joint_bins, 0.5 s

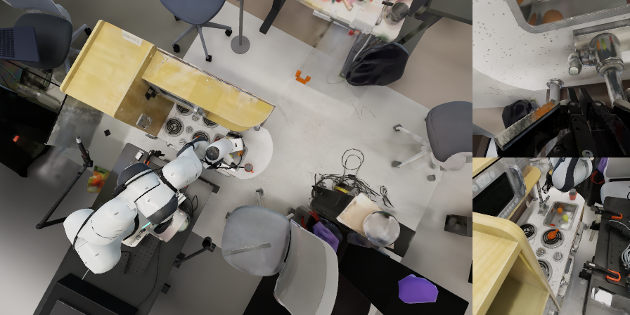R joints -25 58 3 -102 -1 193 -11, 691 -268 125, 50 -16 -85, 22 97 -6, 10. Camera 492 -351 1275, 7 4 -100, 49 -87 0

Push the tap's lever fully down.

130 137 127 138 129 126 128 30
